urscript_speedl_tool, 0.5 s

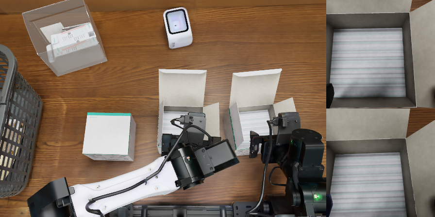R 269 753 184, -4 71 70, 100 0 5, 102. L 46 756 171, 3 81 58, 100 1 -7, 101. Camera 915, -4 94 33, 100 4 0

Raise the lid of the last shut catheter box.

speedl(in_tool([-0.001, -0.114, -0.010, 0.11, 0.01, -0.09]), a=5) # right
rq_move(0) # right
speedl(in_tool([0.010, -0.087, -0.013, -0.02, 0.04, -0.05]), a=5) # left
rq_move(0) # left
